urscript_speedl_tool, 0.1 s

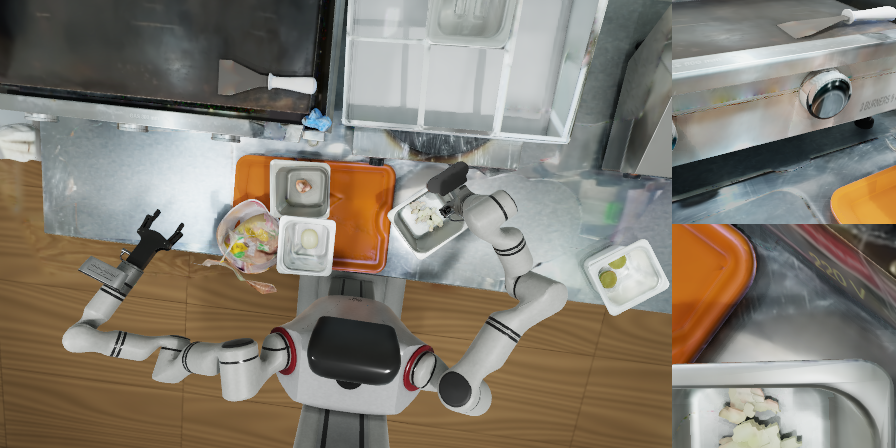R 246 1049 -143, -1 100 -9, 82 6 57, 3. L -496 956 -183, 40 58 71, 87 0 -49, 63. Camera 1169, -6 98 -19, 100 6 0

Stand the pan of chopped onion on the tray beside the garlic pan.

speedl(in_tool([0.111, -0.214, 0.013, 0.11, 0.09, 1.36]), a=5) # right
rq_move(255) # right
speedl(in_tool([0.000, 0.000, 0.000, 0.00, 0.00, 0.00]), a=5) # left
rq_move(0) # left
